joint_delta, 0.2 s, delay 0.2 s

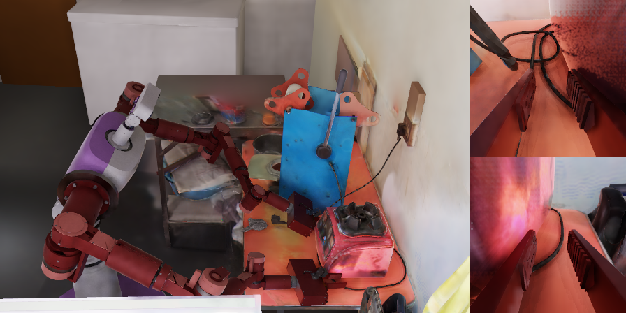R joints 12 78 -13 -70 -23 48 112, 875 -112 39, 95 25 -18, 26 -97 0, 30. L joints -10 76 2 -78 -6 61 -88, 852 138 43, 86 -3 -51, -3 -100 0, 29. Base. Camera 607 -1301 1332, -5 82 -56, 100 6 0

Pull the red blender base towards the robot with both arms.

R504497496494499495504501 L498508504504505489500502
